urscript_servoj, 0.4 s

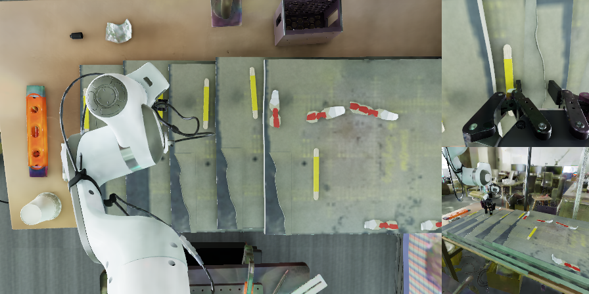R joints 12 39 5 -96 -4 136 22, 654 191 54, 0 0 -100, 6 100 0, 48. Camera 614 9 1046, -6 -1 -100, 2 -100 1
servoj([0.2055, 0.6774, 0.0862, -1.6802, -0.0762, 2.3693, 0.3885])
rq_move(116)

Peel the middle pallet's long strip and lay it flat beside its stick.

servoj([0.1824, 0.4811, 0.0936, -1.8732, -0.0656, 2.3648, 0.3574])
rq_move(81)
